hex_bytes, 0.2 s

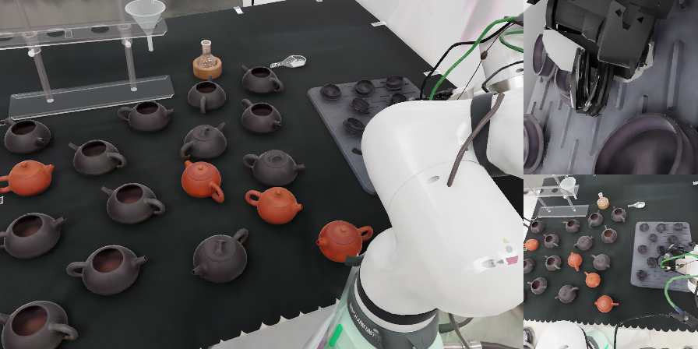R 428 676 957, -40 56 73, 88 0 48, 60, tips -12 -81 261, -14 6 267, -38 -48 187, -55 -49 184, -73 -50 175. Camera 724, 2 70 71, 100 -4 0

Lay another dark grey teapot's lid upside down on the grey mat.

8008008007FF80D7F63B88097DC8008068277FF800800800800800800800800800
